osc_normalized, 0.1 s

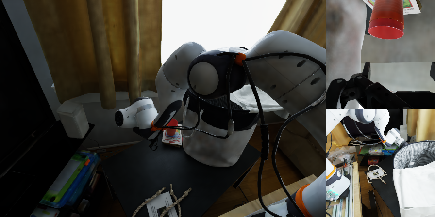R 650 210 221, 49 -71 -52, 78 62 -10, 88. Camera -39 409 859, 75 -22 -62, -23 -97 6

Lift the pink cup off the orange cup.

[0.013, -0.026, -0.050, 0.005, -0.022, -0.038, -0.99]
